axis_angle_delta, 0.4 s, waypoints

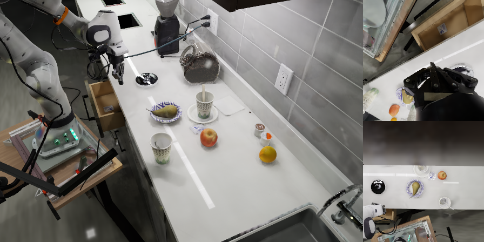R 336 29 88, -4 -12 -99, 75 66 -11, 0. Camera -191 -1013 876, 49 54 -68, 74 -67 0

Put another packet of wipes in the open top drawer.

position: 3.8 -16.2 2.1; rotation: 0.12 -0.18 -0.98 27.9; gripper: 0.0
